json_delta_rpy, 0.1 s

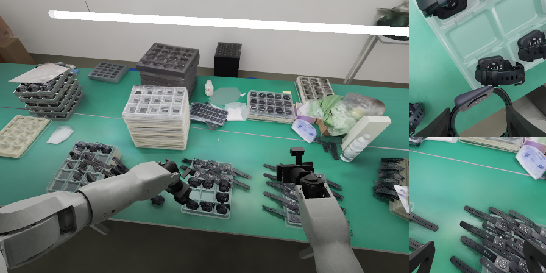R 588 -291 261, 77 -7 -64, 1 -99 11, 90. L 527 166 103, -5 -17 -98, -59 -79 16, 56. Base. Camera 158 59 994, 63 0 -78, 0 -100 0

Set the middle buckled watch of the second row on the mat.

{"right": {"position": {"x": 0.2, "y": 0.2, "z": 1.1}}, "left": {"position": {"x": -1.2, "y": 40.2, "z": -3.2}, "rotation": {"roll": 1.3, "pitch": 3.1, "yaw": -1.2}, "grip": 0.56}}
